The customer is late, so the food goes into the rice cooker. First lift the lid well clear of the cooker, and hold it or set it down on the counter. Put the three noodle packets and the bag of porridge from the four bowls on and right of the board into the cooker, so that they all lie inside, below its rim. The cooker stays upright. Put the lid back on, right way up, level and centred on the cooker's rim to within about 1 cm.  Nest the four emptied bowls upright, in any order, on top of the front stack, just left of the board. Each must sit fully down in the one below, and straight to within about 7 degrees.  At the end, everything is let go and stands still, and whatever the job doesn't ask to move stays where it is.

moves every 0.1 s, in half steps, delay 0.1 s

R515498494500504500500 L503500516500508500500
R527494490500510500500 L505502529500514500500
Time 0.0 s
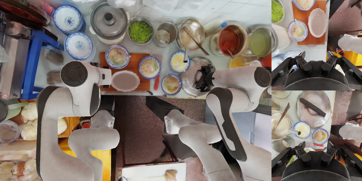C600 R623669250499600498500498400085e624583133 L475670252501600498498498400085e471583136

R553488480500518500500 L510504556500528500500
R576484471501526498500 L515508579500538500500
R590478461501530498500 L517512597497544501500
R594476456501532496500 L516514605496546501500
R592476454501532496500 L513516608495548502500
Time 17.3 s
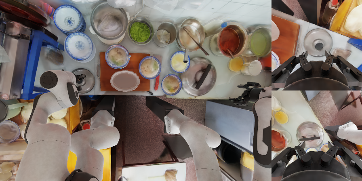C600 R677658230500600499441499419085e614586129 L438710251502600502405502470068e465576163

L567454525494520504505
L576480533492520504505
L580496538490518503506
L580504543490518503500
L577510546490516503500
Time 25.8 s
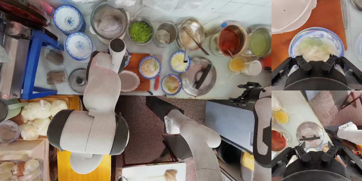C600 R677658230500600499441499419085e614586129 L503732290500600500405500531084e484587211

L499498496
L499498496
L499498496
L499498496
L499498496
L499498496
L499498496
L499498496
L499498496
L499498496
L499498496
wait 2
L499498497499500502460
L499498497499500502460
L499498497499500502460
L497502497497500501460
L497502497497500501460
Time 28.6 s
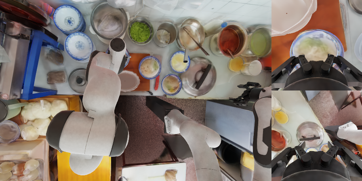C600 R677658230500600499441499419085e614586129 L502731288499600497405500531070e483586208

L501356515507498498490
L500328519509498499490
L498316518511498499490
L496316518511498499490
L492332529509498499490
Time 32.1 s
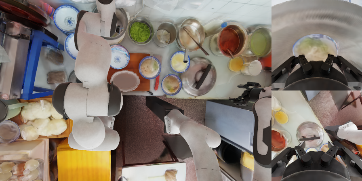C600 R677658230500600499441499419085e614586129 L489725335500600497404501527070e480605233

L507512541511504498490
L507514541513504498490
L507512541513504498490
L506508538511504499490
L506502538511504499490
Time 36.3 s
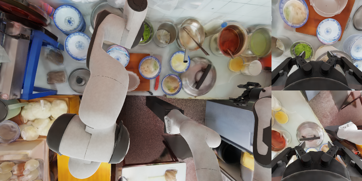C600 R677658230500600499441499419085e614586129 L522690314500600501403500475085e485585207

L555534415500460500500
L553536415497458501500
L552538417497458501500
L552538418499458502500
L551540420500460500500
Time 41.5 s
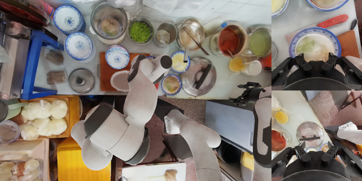C600 R677658230500600499441499419085e614586129 L563730272500600500457500410085e503591208

L502512505
L502506505
L504504506
L504502506
L505502504
L503502503
L503502503
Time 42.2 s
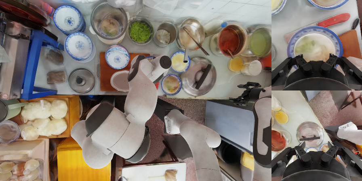C600 R677658230500600499441499419085e614586129 L563732272500600500457500410085e503592209

hold
hold
hold
hold
L498500499500500500460
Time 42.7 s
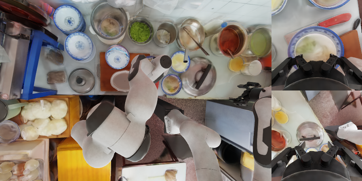C600 R677658230500600499441499419085e614586129 L563732272500600500457500410085e504592209

L498498499500500500460
L498498499500500500460
L499500497500500500460
L496504492497500501460
L494504492497500501460
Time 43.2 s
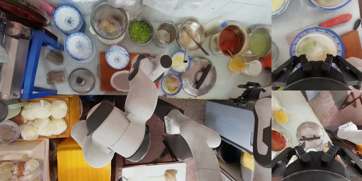C600 R677658230500600499441499419085e614586129 L564732273500600501457501410064e504592209

L494504492497500501460
L494504492497500501460
L494504492
L494504492
L494504492
L494504492
L494488492497504501490
L496474492497508501490
L493434495497516501490
L492394499500524500490
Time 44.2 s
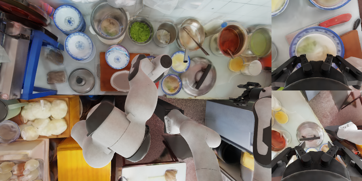C600 R677658230500600499441499419085e614586129 L563731272499600499456499410064e502591208

L481364519503530499490
L468344538503532497490
L453358551503530497490
L444380557503528497490
L444404559501526496490
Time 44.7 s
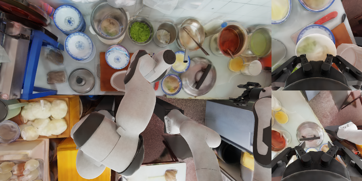C600 R677658230500600499441499419085e614586129 L557713278497600500441498419064e496586202

L444418559501524496490
L446424559501524496490
L447422562501524496490
L449420563501524496490
L449418563502524494490
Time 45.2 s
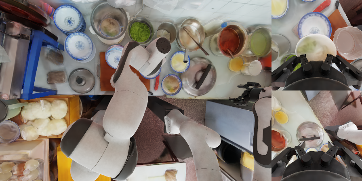C600 R677658230500600499441499419085e614586129 L545705288497600500431498428064e490583201

L446420564502524494490
L444424563502522494490
L444428565502522494490
L444430565502524494490
L444434565502524494490
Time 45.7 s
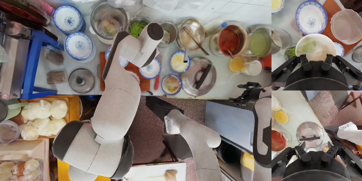C600 R677658230500600499441499419085e614586129 L533697299496600501422498437064e487583201

L443438567500524494490
L444442570500524494490
L443448571500524494490
L444456576502524494490
L445462578501524496490
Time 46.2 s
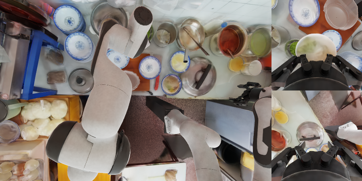C600 R677658230500600499441499419085e614586129 L520691309497600502415498448064e484583204

L445468580501524496490
L445470580499524496490
L442472582500524494490
L441474583502524494490
L441474583502524494490
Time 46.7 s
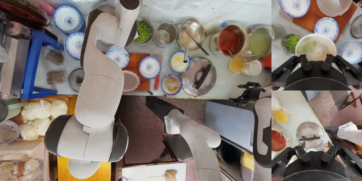C600 R677658230500600499441499419085e614586129 L507690320496600502409498459064e482586209

L441474583502524494490
L443478584502524494490
L443484584502526494490
L452504578502522494490
L461524571502518494490
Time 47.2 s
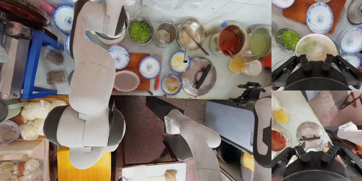C600 R677658230500600499441499419085e614586129 L494692332496600503404497471064e481591217

L478546556502512494490
L492558548502508494490
L500566542506506494490
L505564542506504494490
L504538537509504493490
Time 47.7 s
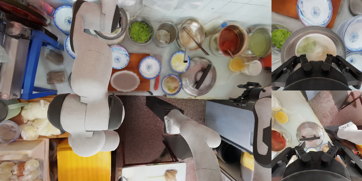C600 R677658230500600499441499419085e614586129 L490707335496600500403496475064e481597225

L503528535509504493490
L502520537509504493490
L501516534509504493490
L502510532509502493490
L503506533509502493490
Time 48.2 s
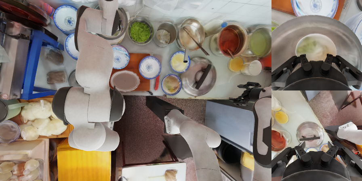C600 R677658230500600499441499419085e614586129 L490717336496600500403496475064e481601229

L503502533508502494490
L503496533508504494490
L503494533508504494490
L503494535511504493490
L503494535511502493490
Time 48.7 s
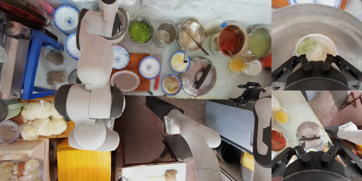C600 R677658230500600499441499419085e614586129 L490722336496600499403496475064e481603231

L503494535509502493490
L503488533508502494490
L503488533508502494490
L503488533508502494490
L504486531508502494490
L504486531508502494490
L504486531508502494490
L501488528508502494490
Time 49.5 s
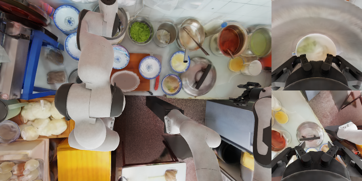C600 R677658230500600499441499419085e614586129 L490722338497600502403498475064e481604232

L500488519506502496490
L501490511
L503492503
L504494499
L506496496
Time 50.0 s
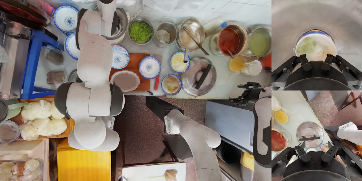C600 R677658230500600499441499419085e614586129 L490721341499600504403500476064e481605233

L504498495
L499498496
L499498496
L498498495
L499498496
L499498496
L499498496
L499498496
L499498496
L499498496
L499498496
L499498496
L499498496
L500498494497500501522
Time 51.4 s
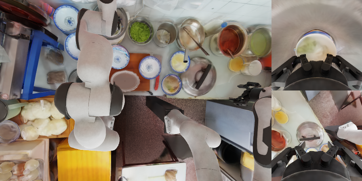C600 R677658230500600499441499419085e614586129 L490721341499600504403500476064e481604232

L500498494497500501522
L500482494497500501522
L499468491497500501515
L500434487497500501507
L499404485
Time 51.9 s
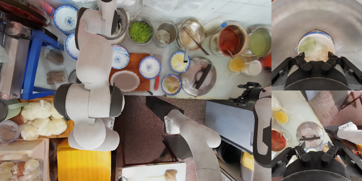C600 R677658230500600499441499419085e614586129 L490717341499600505403500476085e480602230

L500376481
L499360478
L515376469497502501500
L529398459497504503500
L549442449497508503500
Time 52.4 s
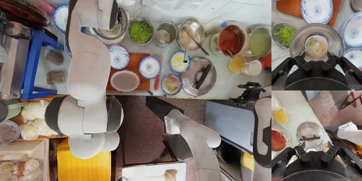C600 R677658230500600499441499419085e614586129 L492691338501600505403502477085e480593221

L561478439496510505500
L567504434496510505500
L567514430495508507500
L563514433497508508500
L562510437500508506500
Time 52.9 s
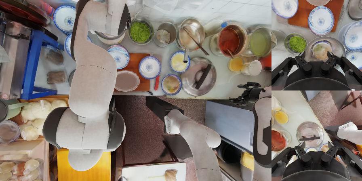C600 R677658230500600499441499419085e614586129 L506687326502600502401502484085e481588213

L561508439502508507500
L563510441502508505500
L562514443504506506500
L564516444504506506500
L563520446504506506500
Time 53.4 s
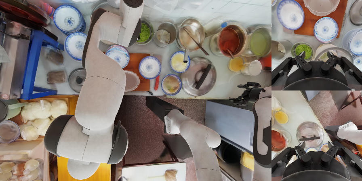C600 R677658230500600499441499419085e614586129 L519688314501600500400501491085e483585206

L563522446505508504500
L563524448505508504500
L562526450505508504500
L562528450505508504500
L564528450505508504500
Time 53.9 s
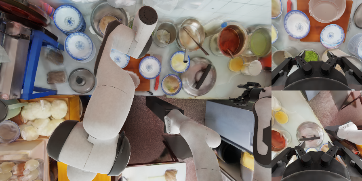C600 R677658230500600499441499419085e614586129 L533690303501600500400501498085e485583202

L564530450505506504500
L565530453505506504500
L565530453505508504500
L565530453505508504500
L567530453505508504500
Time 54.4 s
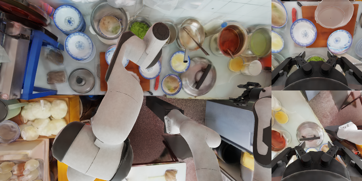C600 R677658230500600499441499419085e614586129 L546695291501600499400501505085e488582199

L567530453506508502500
L567528453506508502500
L568530456506506502500
L568530456506506502500
L570532457506506502500
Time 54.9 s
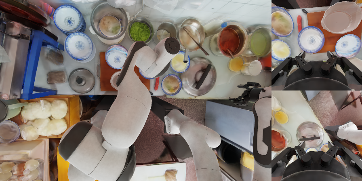C600 R677658230500600499441499419085e614586129 L559698280501600499401501511085e491582198

L572534457506508502500
L574538458504508501500
L576540459504508501500
L578542459504508501500
L580544460504508501500
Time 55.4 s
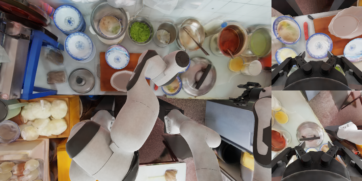C600 R677658230500600499441499419085e614586129 L571701268500600499402500518085e494583196

L581544461504508501500
L583544463502508501500
L585544464502508501500
L588546467502506501500
L591546468502506501500
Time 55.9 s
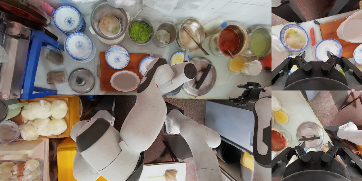C600 R677658230500600499441499419085e614586129 L583705257500600499403500525085e499585197

L592550466503508499500
L594552467503508499500
L592554466503508499500
L592554466502506501500
L574546483
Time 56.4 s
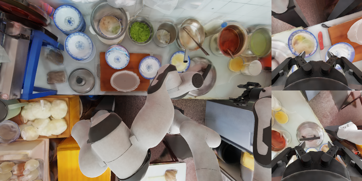C600 R677658230500600499441499419085e614586129 L595711246499600499405500531085e505588199

L568544488503504499500
L562544492
L560542491503502499500
L555540494
L551538494503502499500
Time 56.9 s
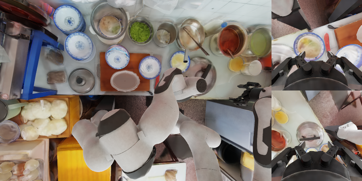C600 R677658230500600499441499419085e614586129 L603715241499600498406500534085e509591200

L547536499
L542534500
L542532502
L540532501503500499500
L540532501
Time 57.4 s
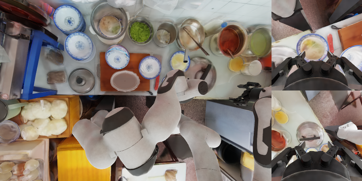C600 R677658230500600499441499419085e614586129 L606716238500600498407500536085e512593201

L540532501
L536530506
L531528509
L528526512
L526524511
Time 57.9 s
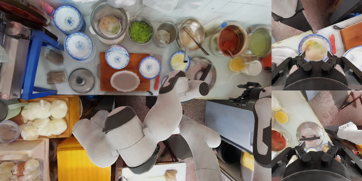C600 R677658230500600499441499419085e614586129 L608717237500600498407500537085e514594202

L526524511
L524524510
L522522510
L516518508
L508510507
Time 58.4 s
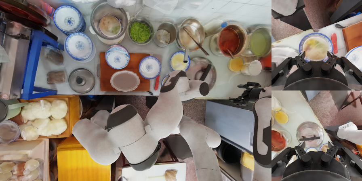C600 R677658230500600499441499419085e614586129 L611720238500600499407500536085e515596203

L502502505
L499496504
L496494501
L494494500
L494494498
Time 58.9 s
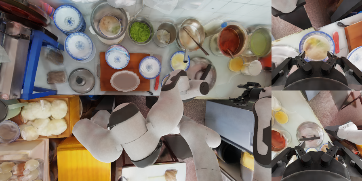C600 R677658230500600499441499419085e614586129 L612721239500600499407500536085e517597204

L494494498
L494494498
L494494498
L494496498
L492496497
L492498497
L492500497
L492500497
L494500498
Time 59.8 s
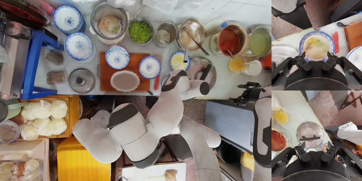C600 R677658230500600499441499419085e614586129 L612720239500600500407500536085e516597203

hold
hold
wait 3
L500516500
L500534500
L502554501
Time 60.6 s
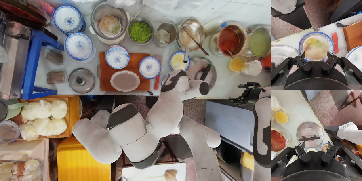C600 R677658230500600499441499419085e614586129 L610721238499600499407500536085e516597203

L506566502
L509572503
L513564505
L515556505
L517546506
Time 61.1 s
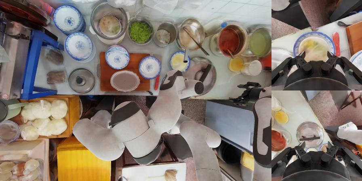C600 R677658230500600499441499419085e614586129 L609730238499600499407499536085e519599205

L517540506
L520536505
L520534505
L519534507
L519536507
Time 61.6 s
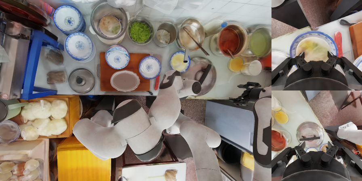C600 R677658230500600499441499419085e614586129 L609734238499600499407499536085e520601206

L519532507
L519526507
L521520507
L521516507
L521516507
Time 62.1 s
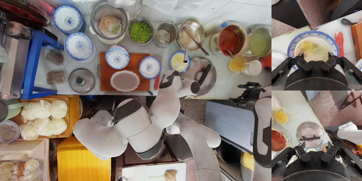C600 R677658230500600499441499419085e614586129 L608736238499600499407499536085e521603207

L521516507
L519516507
L515512505
L509508503
L504502501
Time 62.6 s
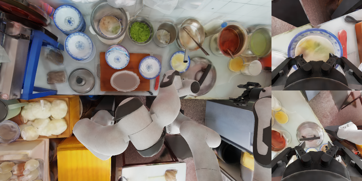C600 R677658230500600499441499419085e614586129 L611738239500600499407500536085e522604208

hold
L498496499
L498496499
L496496499499502502460
L496496499499502502460
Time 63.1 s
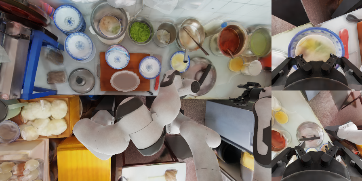C600 R677658230500600499441499419085e614586129 L611738239500600499407500536082e523605208

L496498499499502502460
L491502497499502502460
L486504497499502504460
L486506497499500504460
L486506497499500504460
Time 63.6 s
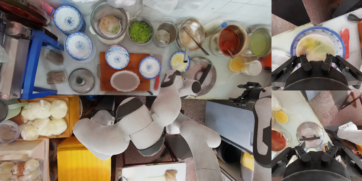C600 R677658230500600499441499419085e614586129 L613737239501600500407501536063e523605208

L486506497499500504460
L486506497
L486506497
L486506497
L486506497
L486488497
L486472497
L480432502
L481390506
L472368520501500498490
